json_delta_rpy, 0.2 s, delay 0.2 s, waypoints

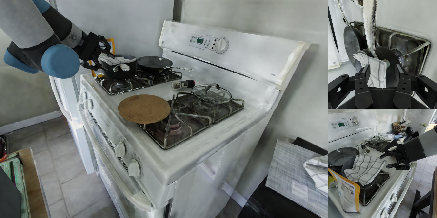R 446 297 140, 72 25 -64, -66 -4 -75, 46. Camera 218 -366 341, 54 65 -53, 79 -61 6

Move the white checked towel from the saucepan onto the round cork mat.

{"arm": {"position": {"x": 10.7, "y": 3.8, "z": -9.5}, "rotation": {"roll": 0.0, "pitch": -0.2, "yaw": 0.0}}}
